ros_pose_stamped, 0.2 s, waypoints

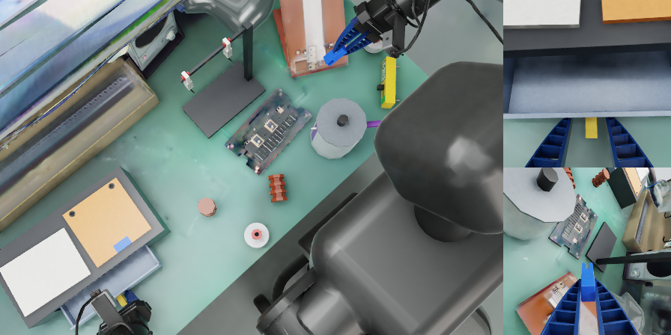R 342 -259 187, 19 74 -65, 61 43 67, 16. L 265 509 31, 60 -5 -80, -9 -100 -1, 40. Camera 124 212 1202, 14 -13 -98, -67 -74 0
right_pose: {position: {x: 0.3416, y: -0.2586, z: 0.1870}, orientation: {x: -0.336, y: -0.843, z: -0.417, w: 0.055}}
right_gripper: {position: 0.0157}
left_pose: {position: {x: 0.2649, y: 0.5088, z: 0.0309}, orientation: {x: 0.946, y: -0.045, z: 0.320, w: 0.011}}
left_gripper: {position: 0.0399}

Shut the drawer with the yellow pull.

right_pose: {position: {x: 0.3415, y: -0.2588, z: 0.1867}, orientation: {x: -0.335, y: -0.842, z: -0.419, w: 0.054}}
right_gripper: {position: 0.0000}
left_pose: {position: {x: 0.3162, y: 0.5029, z: 0.0389}, orientation: {x: 0.940, y: -0.048, z: 0.337, w: 0.014}}
left_gripper: {position: 0.0407}
